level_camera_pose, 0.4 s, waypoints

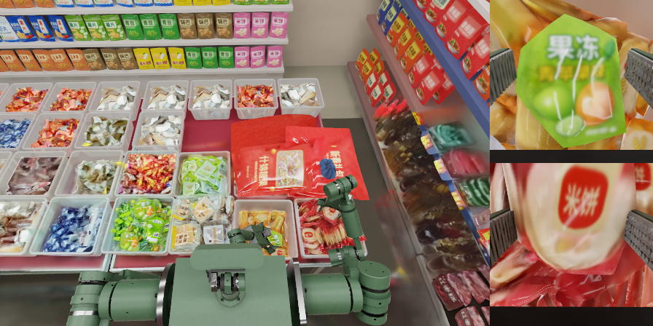R 415 1268 537, 2 100 4, 92 0 -40, 82. L 139 1342 434, 53 82 21, 36 0 -93, 82. Camera 1403, 0 83 55, 100 0 0
R604817384502600504592500460082 L535836359553582521536500407082

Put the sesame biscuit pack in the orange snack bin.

R603804381502600505592500460085 L530818357553582521536500407085
